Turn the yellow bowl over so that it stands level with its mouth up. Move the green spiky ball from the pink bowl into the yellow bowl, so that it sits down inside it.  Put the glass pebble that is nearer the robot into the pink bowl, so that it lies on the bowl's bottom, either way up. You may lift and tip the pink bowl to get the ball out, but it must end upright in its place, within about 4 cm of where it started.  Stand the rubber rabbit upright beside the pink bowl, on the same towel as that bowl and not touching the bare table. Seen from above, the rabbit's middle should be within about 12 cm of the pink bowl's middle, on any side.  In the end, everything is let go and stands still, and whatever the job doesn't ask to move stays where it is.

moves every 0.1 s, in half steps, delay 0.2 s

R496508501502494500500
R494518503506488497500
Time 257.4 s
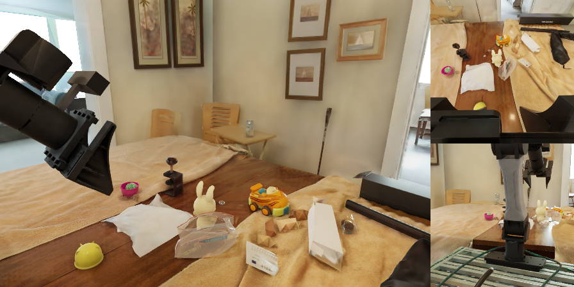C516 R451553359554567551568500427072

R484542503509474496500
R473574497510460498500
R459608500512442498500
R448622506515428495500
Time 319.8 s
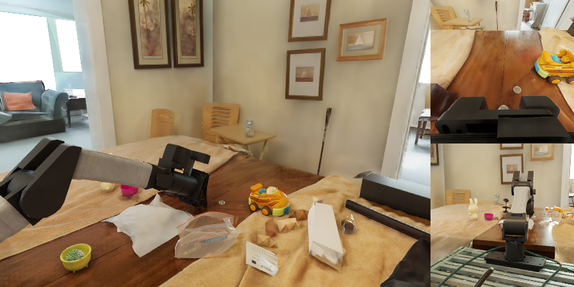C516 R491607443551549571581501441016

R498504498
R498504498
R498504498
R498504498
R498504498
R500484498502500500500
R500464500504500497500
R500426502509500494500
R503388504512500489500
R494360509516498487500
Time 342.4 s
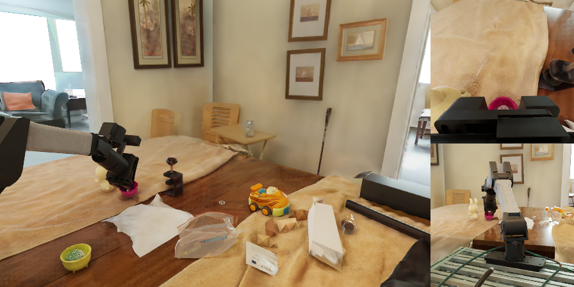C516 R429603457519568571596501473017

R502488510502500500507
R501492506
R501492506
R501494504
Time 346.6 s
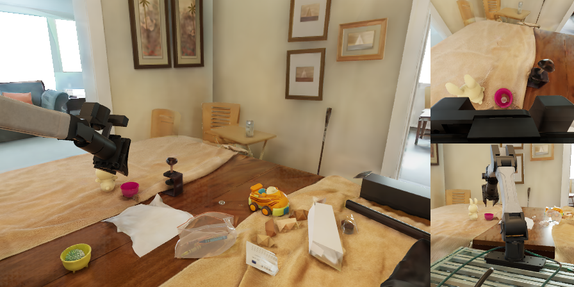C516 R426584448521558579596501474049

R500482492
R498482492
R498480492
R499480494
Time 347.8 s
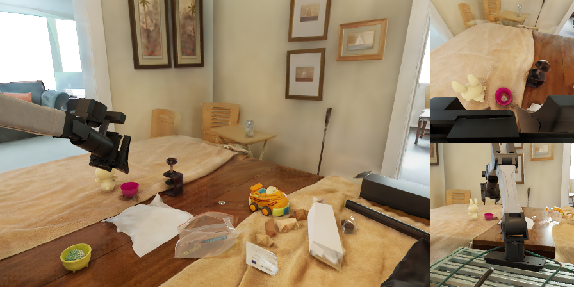C516 R426581446521557580596501474056

hold
hold
hold
hold
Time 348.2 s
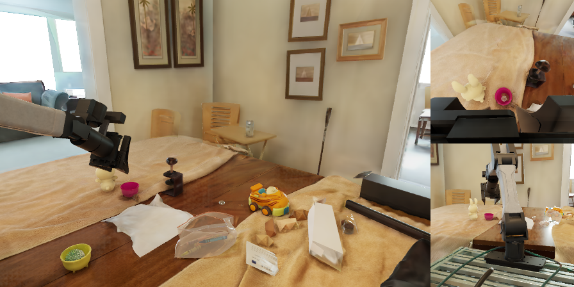C516 R426581446521557580596501474056

hold
hold
hold
hold
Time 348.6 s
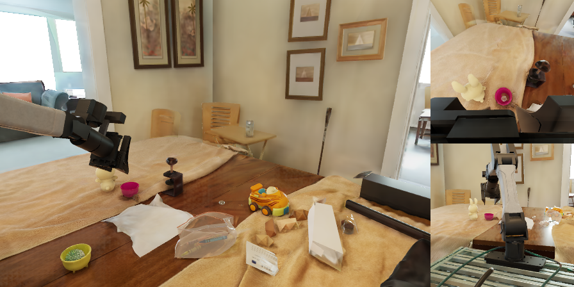C516 R426581446521557580596501474056

hold
hold
hold
hold
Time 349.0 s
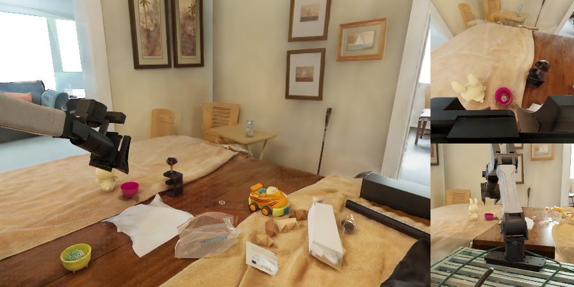C516 R426581446521557580596501474056

done
